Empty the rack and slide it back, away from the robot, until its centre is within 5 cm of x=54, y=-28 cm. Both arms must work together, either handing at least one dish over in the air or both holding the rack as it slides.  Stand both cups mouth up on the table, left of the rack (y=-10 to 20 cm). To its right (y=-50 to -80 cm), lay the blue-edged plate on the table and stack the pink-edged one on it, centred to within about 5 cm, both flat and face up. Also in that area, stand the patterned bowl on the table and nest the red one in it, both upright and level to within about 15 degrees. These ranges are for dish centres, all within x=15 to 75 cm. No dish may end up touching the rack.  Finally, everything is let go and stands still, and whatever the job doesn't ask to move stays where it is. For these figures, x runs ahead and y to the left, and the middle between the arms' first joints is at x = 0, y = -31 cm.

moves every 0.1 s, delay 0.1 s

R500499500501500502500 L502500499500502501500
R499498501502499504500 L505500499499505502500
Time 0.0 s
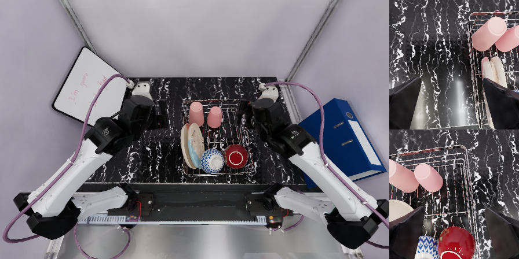C560 R554642353497548588599510497087 L465637347510553584599488496088

R498495501504499510494 L511502497499511504500
R496491502506498516494 L516502496498516506500
R495485505509498522490 L522502494498521508500
R492480507512498526494 L527502493498525509500
R488477508513497528490 L530500491498528510494
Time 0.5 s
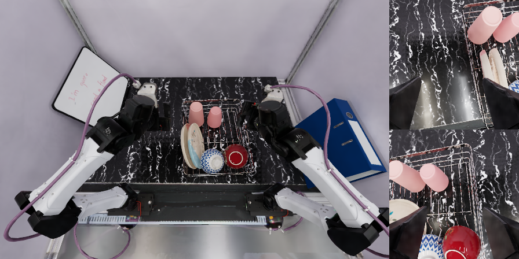C560 R555642352491545589598522499078 L468639346517557581598493483088

R486476509514496529494 L531497491499530509494
R486473509514495529490 L530494490500530509494
R487472509515495529494 L530492490501530508500
R487469508515494529489 L530492490501530507500
R487468507516494529493 L530492490501530507500
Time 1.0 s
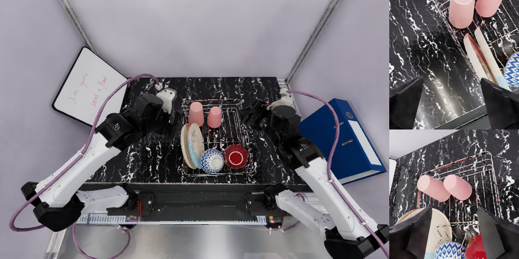C560 R553639353478531592586550503065 L478643342534564569588503453081

R488466507516493529489 L529493490502530507500
R489466506516493529493 L529494489502530507500
R490464505517493529489 L529495488502530506494
R491465504516492529493 L529495488502530506494
R492464503517492529491 L529496488502531505494
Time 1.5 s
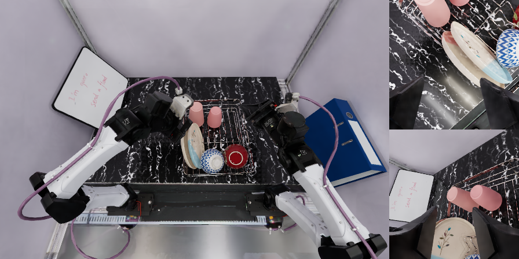C560 R551634355468512594566574513050 L487646339547570554568510427078

R494462502517492529495 L529496487502531505500
R494461500517491529495 L529497487501531505500
R496461499517491528500 L529497487501531505500
R497463499516491527500 L529498486501531504500
R498466499516491527500 L528500485501531504500
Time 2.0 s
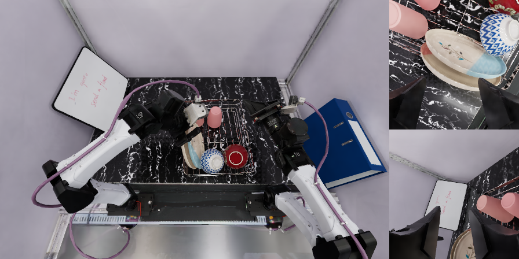C560 R550627357463490592538589525042 L496649336555576535539514409074

R499466497516491526500 L527501484501532504494
R501465496516491526500 L527501484501532503494
R503464494516492524500 L527503484500532503495
R504465492516492522500 L527504484500532503500
R503470490514494517500 L527505483499532503500
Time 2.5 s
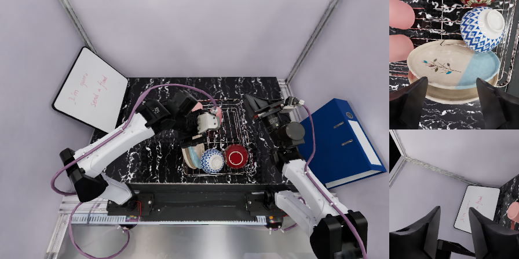C560 R550622360462471588509593535042 L504654333556581515506514401069

R503474490512495513500 L526506482499532503500
R502479490510497508500 L525507481499532502500
R502483491508498505500 L524508480498532502500
R502488493507499502500 L523509480498532502500
R502493495505499501500 L523510480498532502500
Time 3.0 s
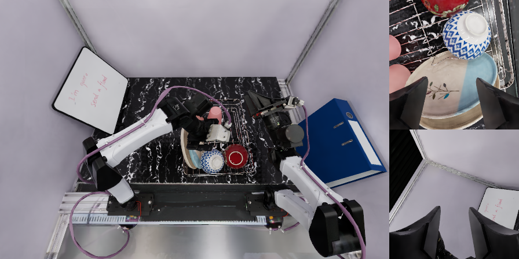C560 R551618359462460584496591542042 L513660329551586495471511405069

R502495496504500501500 L521511479497532502500
R501496497 L519512479497531502500
R500498498 L514506482497523500500
L511504483497521500500
L509502483497519500500
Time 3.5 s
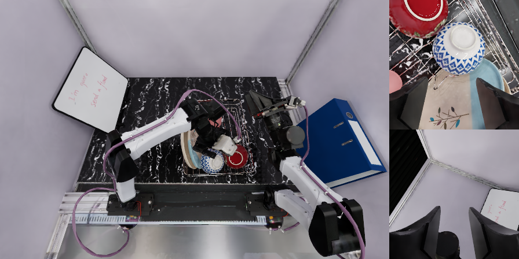C560 R551616358463456582495589545042 L519668325542588478443507418069

L511501484497518500500
L509503484496516500500
L507502485496514500500
L506501486496512500500
L507499486496512499500
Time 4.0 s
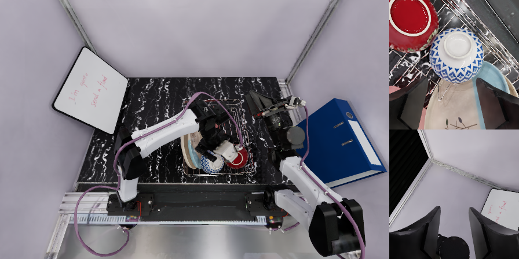C560 R551616358463456582495589546042 L522671323535589472430505429069

L507500486496512499500
L506499487496510499500
L505497488496508499500
L504495489496506499500
L503494489496505499500
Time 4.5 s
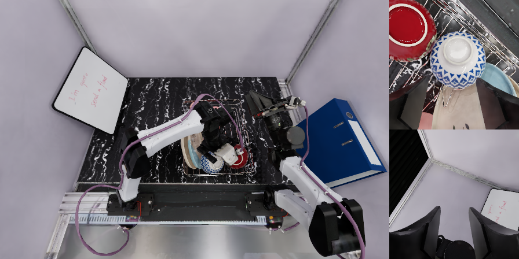C560 R551616358463456582495589546042 L524673322532590469424505436069

L503493489496504499500
L503494489496503499500
L503494490496503499500
L502495491496502499500
L501497494497501499500
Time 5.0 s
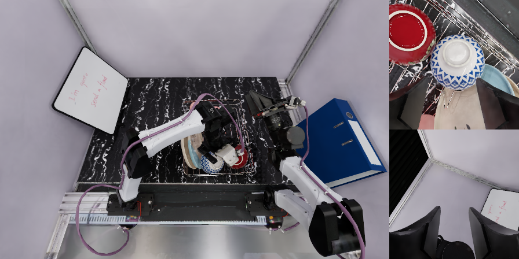C560 R551616358463456582495589546042 L524672321532589467422505438069

L499499497
hold
hold
hold
hold
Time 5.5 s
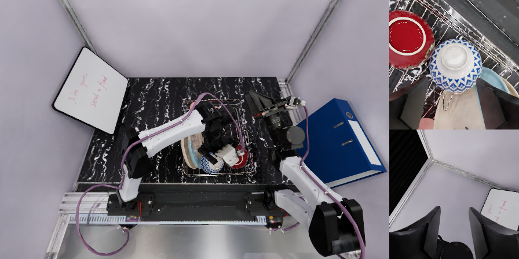C560 R551616358463456582495589545042 L525672319532588464421504438069

hold
L498506498500500501500
L496511495499499502500
L497521491498498503500
L500527488498496502500
L507523490499495499500
L512518493501495496500
L500500500500500500500
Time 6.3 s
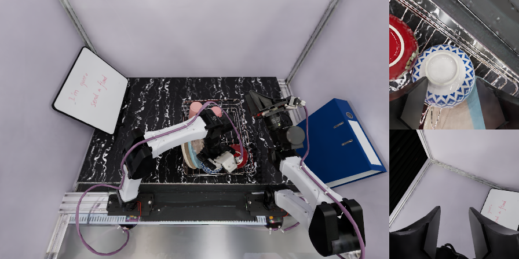C560 R551616358463456582495589545042 L523681316526588461422496438068

L500500500
L496496500
L498497501
L499498502
L500499503
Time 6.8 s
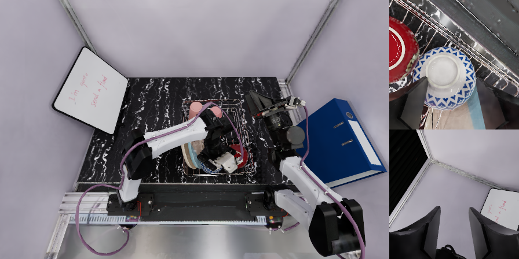C560 R551616358463456582495589545042 L523681315527588461422496438068

L500499503
L500499502
hold
hold
hold
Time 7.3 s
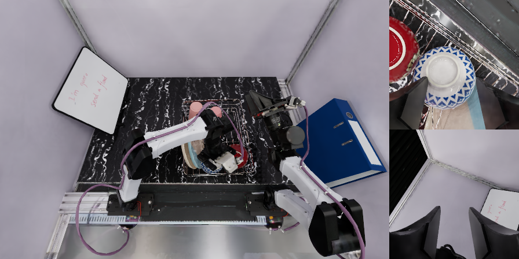C560 R551616358463456582495589545042 L523681315527588461421496438068

L501500501501499499460
L502499502501499498460
L503497502501498498460
L498495500500496500462
L500494501501495498462
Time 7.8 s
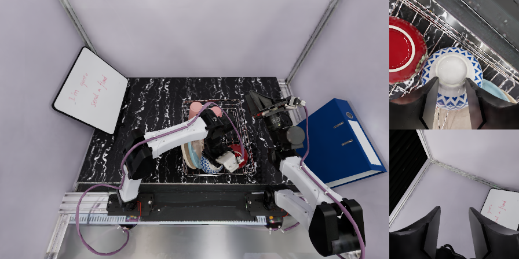C560 R551616358463456582495589545042 L525681316530588462421500439038

L502493502501494497462
L502493502501495497490
L500493501501496498490
L500493501501496498490
L500493501501497498490
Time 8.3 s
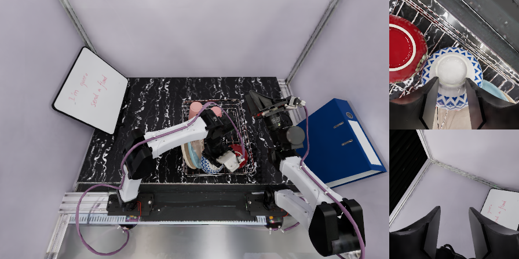C560 R551616358463456582495589545042 L526681316530588463422500437038

L500493501501497498490
L500493501501497498490
L500493501501497497490
L499493501501498497490
L500493501502499498490
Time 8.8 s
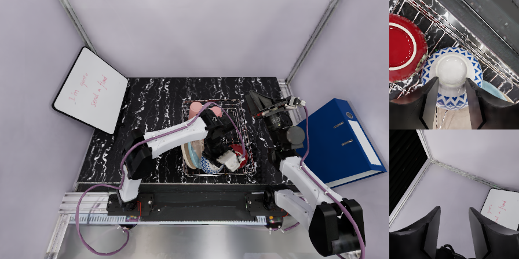C560 R551616358463456582495589545042 L526681316531588463424500435038

L500494501
L500497501
hold
hold
hold
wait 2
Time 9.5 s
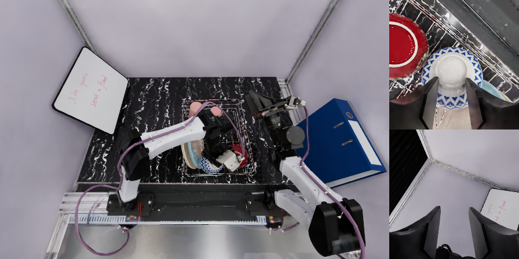C560 R551616358463456582495589545042 L525679316533587464424501435038

L501500501
L500503500500500500482
L500513500
L500515500498501503500
L499516499498501503500
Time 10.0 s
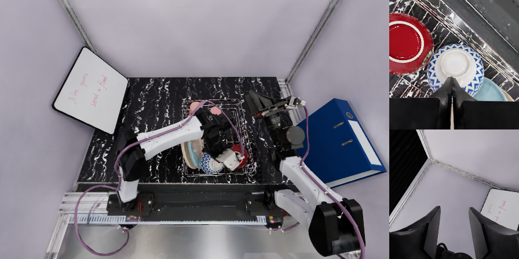C560 R551616358463456582495589545042 L526676317536587466425505434000

L498517499498501503500
L498517499498501503500
L498516499498501503500
L499513499498501503500
L499512499498500503500
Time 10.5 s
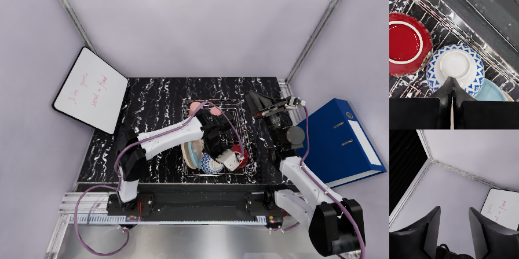C560 R551616358463456582495589545042 L526678317536587466425505434000

L498512499498500503540
L498512499498501503540
L498512499498501503540
L499511499498501503530
L499510499498500503526
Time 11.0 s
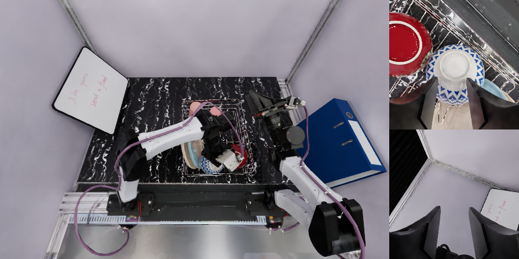C560 R551616358463456582495589545042 L526679317535587466425505434046

L499507499499500502516
L499502499
hold
L500498500
L500498500
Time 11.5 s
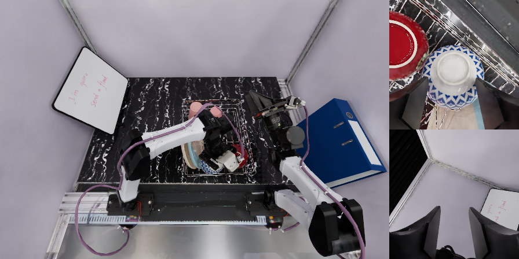C560 R551616358463456582495589545042 L525681317533588465425502434067

L500498500
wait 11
L501499499
L502498497
L503499495501501500500
L505499493502501501500
L506501493
L507502492503500501500
L506504494
L506506496
L504507498
L504505498
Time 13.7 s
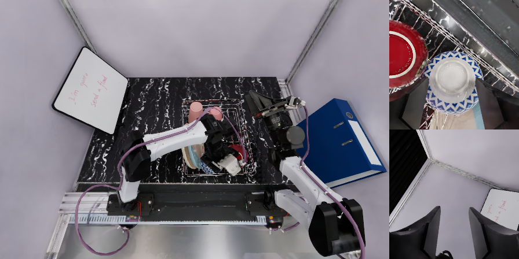C560 R551616358463456582495589545042 L527682314532588466423503436067

L504504499
L503503499
L503503499
L502503498
L502503498
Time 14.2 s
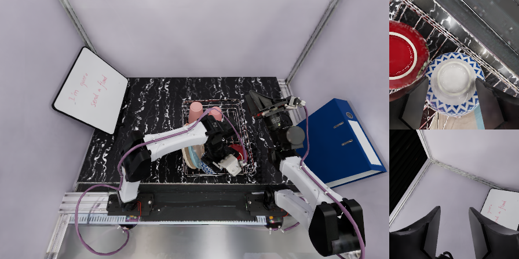C560 R551616358463456582495589545042 L528683315532588466424503435067

L501503499
L501503499500499501460
L500502500500499501460
L500502500500500501460
L501502501500500500460
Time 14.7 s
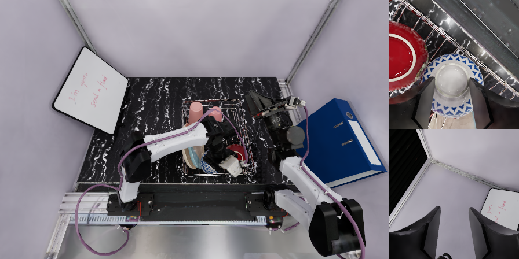C560 R551616358463456582495589545042 L528683314532589467425503434048

L501502501500501500460
L501502501500501500460
L501502501
L501502501
L501500501
L502499501
L501494502501500499490
L501490502
L499482503
L497475503
L495464502501500497490
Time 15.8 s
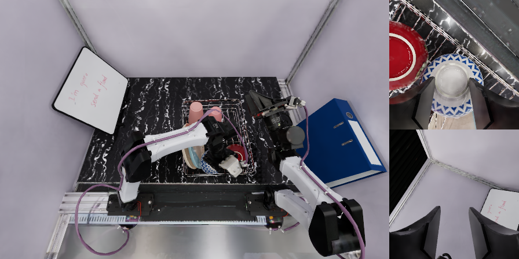C560 R551616358463456582495589545042 L528682314531589467425502434048

L492455501501500496490
L490448500501500493490
L488440500501499491490
L489437502499496488490
L491434505497492484490
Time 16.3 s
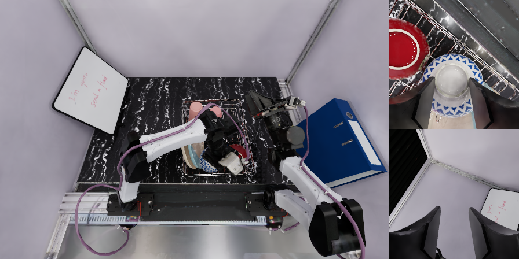C560 R551616358463456582495589545042 L526674314532589468425503434048

L495436507493488481490
L498440507490484479490
L502442508487483477490
L507442509486482475490
L508443510485482474490
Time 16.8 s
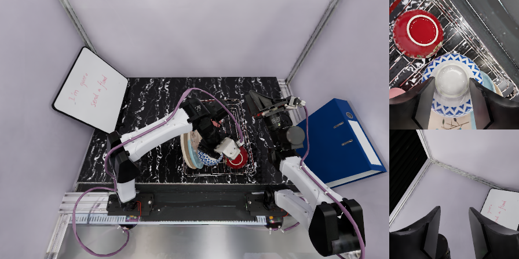C560 R551616358463456582495589545042 L524660319549582470438509422048

L508445511485483474490
L508444512485484473490
L508441514485484472490
L508438516485485471490
L507436518486486470490
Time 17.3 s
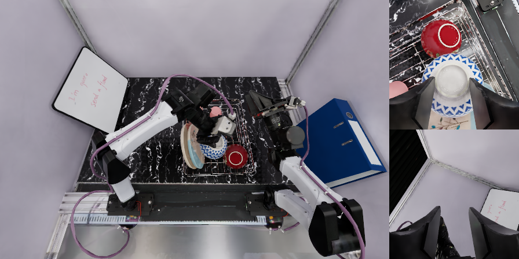C560 R551616358463456582495589545042 L525650327571565474461507408048

L505435521486487469490
L503435522486488469490
L501434524487488469490
L500433525488489469490
L497433526489490469490
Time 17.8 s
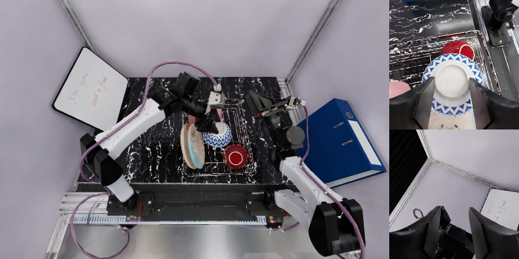C560 R551616358463456582495589545042 L526641339589542484485495401048

L494433528490491469490
L491435529491491470490
L488437529492491471490
L486438528493491472490
L485440527494491472490
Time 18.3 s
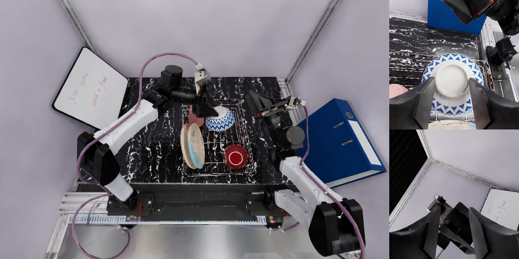C560 R551616358463456582495589545042 L524633353599517498502476403048

L484443527494491473490
L483448528494491474490
R493500500 L483454530493490474490
R486500500 L483460533491489475490
R477500500 L484465531492489477490
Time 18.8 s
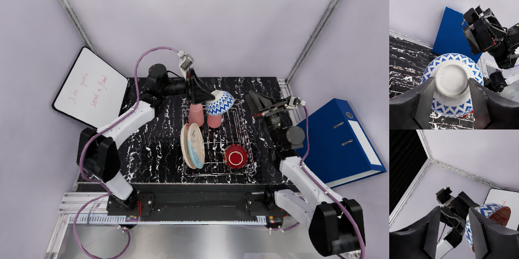C560 R550616358462456582495589545042 L519623364599493510506460408048

R473499502 L484464527494490479490
R477497503 L484464522497490481490
R484494504502504501500 L485465517499491483490
R490489504503505501500 L486469514500492485490
R492484502504505502500 L487472513501493487490
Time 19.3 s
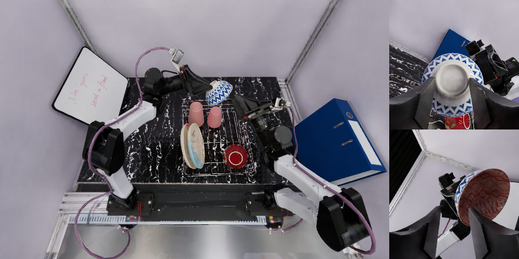C560 R539620357458460582495591541042 L517620372596479520506448415048

R493482501505504502500 L488475512502493489490
R494481500505503502500 L488477512502493490490
R495483501505503502500 L488477511502493491490
R494483500504503502500 L487477511502493491490
R496483499505503502500 L488478510503493492490
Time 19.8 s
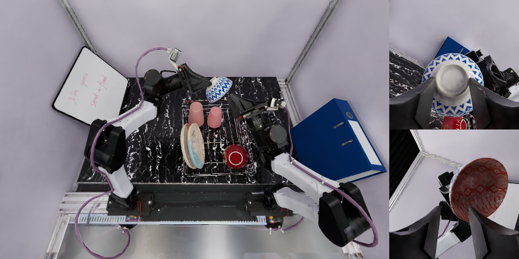C560 R535621358460461583496591542042 L516618375594474523505444417048

R497483499504503502500 L488478510504493492490
R498483500504503502500 L488478509504493492490
R499483500504502503500 L489479508504494493490
R500484500504501502500 L489479507504494493490
R501485500504501502500 L489480506505494494490
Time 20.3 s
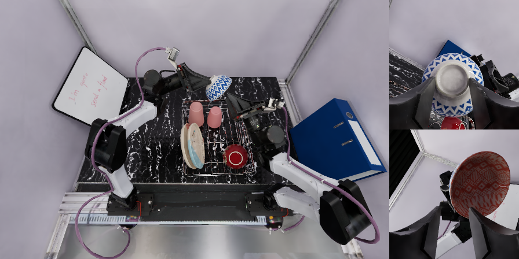C560 R533620358461460583497591542042 L516618376593473524504442418048

R501484499504501502500 L489480506505494494490
R501484499504501502500 L489480506505494494490
R501486499504501502500 L490482505505495495490
R501491499502501502500 L493485502504497496490
R500497500 L497489499503499497490
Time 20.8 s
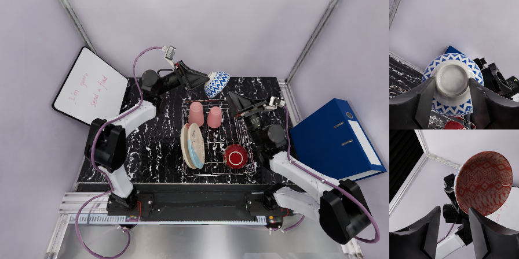C560 R534616358462457582496589545042 L514615378591469528506444417048

L499492497
L500494497
L501496497
L501497498
L501497498
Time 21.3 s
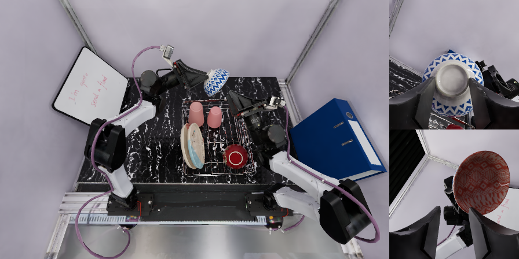C560 R534616358463457582496589545042 L513613378590466528506445416048

L501497498
L501497498
L501498498
L500498498
L500498498
L501498498
L501498498
L500498498
L500498499
R499499505 L500498499
R499497511 L500498499
R495493517501499500500 L500498499
R494491518 L500498499
R494491514502498501500 L500498499
R495490509503498501500 L500498499
R495489505503498502500
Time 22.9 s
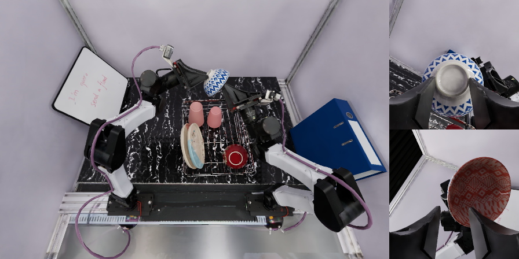C560 R530615364462458582496590544042 L513613378590466528506445417048

R495489504503498502500
R495490503502498501500
R496491503
R496493503
R495495505
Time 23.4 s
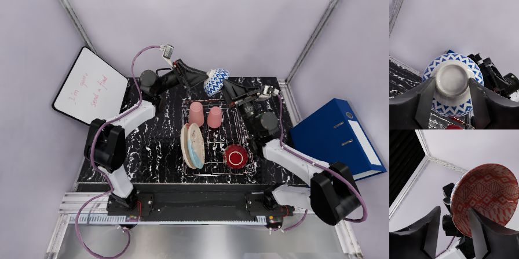C560 R529611366463455581495589546042 L513613378590466528506445416048

R495499504
R497500502
hold
hold
hold
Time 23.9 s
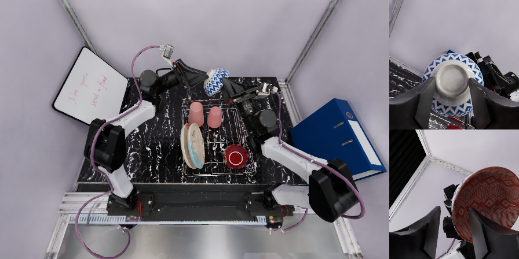C560 R528610368462455581494588546042 L513613378590466528506445416048

R500502499500500500460
R500502499500500500460
R500501499500500500472
R500503500
R500503500
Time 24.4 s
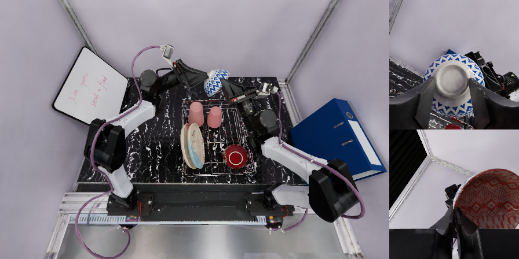C560 R528610368463454581494588547004 L513613378590467528505444417048

R499503500
R500503500
R500503500
R500503500
R499503500
R500503500
R500503500
R500503500
R500503500
R500503500
R500503500
R500503501
R500502501
R500502501
R499502501 L500499500501499500526
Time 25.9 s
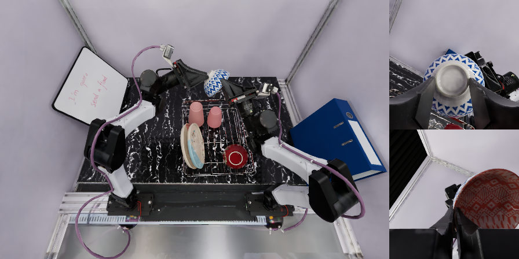C560 R528610367463454581494588547004 L513613378590467528505445417048

R499502501 L500499500500499500526
R499502501 L499499500500499500525
R501493499 L500504503497500501500
R503483495506500503497 L502513506493500502500
R503479494507500504497 L503518508492500502500
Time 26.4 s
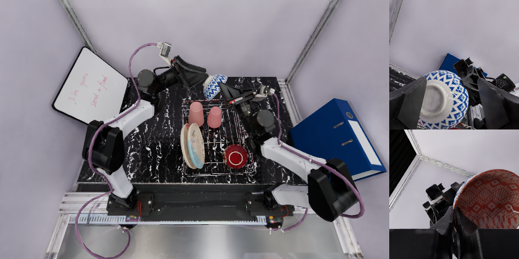C560 R527616369461462584498591541004 L512608376589463526505452413073

R503480494507500504497 L504518508492500502500
R507483493506500504497 L499519507492500502500
R510487492506500503497 L495520505492500502500
R516497491504500500497 L491524499493499503500
R521506490503500497497 L489529493493497504500
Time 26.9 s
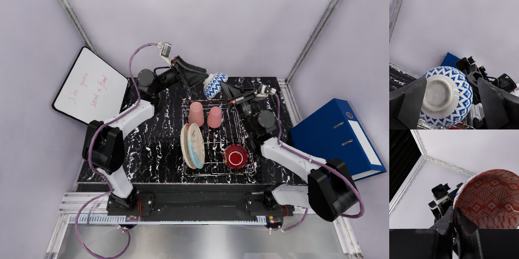C560 R527613368461458582496590544004 L512610376589464527505450414073

R525513489502500490497 L496533483493494508500
R524515491501501486497 L504528474496490510500
R515512493500500486497 L506516477499491508500
R509517495498500483497 L515520476499491510500
R506525498496500481497 L520530480497489512500
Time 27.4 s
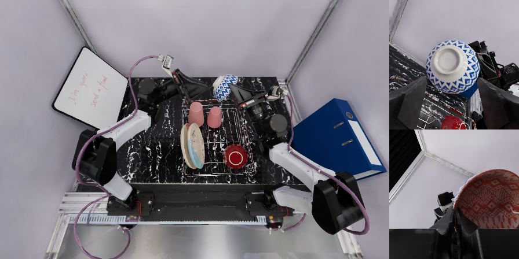C560 R536613364459456580503587549004 L512618370590473535515444418073

R508531501494501479497 L521541482495487515500
R511533501494502478497 L523544479494487517505
R512535500493502477497 L520542479496486517505
R511534500493501478497 L515539483496486516500
R512536499493501477497 L514542481496486517500
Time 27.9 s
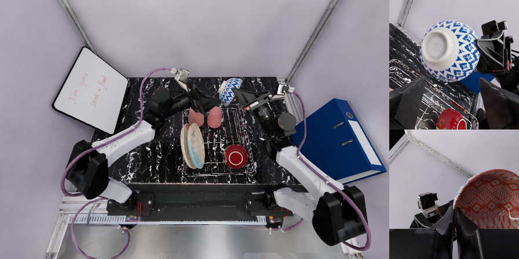C560 R539617363451465580522584550004 L522627360588488546533444424077

R514538498493501476497 L513543481496486518500
R513534498493501479497 L510538483497488517500
R515534496494501478497 L509538480496488517500
R516534495494501477497 L508538479496487518500
R514531496494501479497 L506532481497488516500
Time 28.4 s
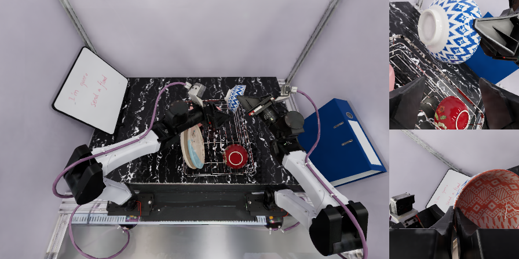C560 R544626361445480581542578547004 L530639352582508557552448432077

R516530494494501479497 L508530478498488516500
R517529493494501478497 L507528479498487516500
R517524493495500480497 L506522483499488514500
R519523492496500479497 L510523479499488514500
R520525490496499478497 L510527480498486516500
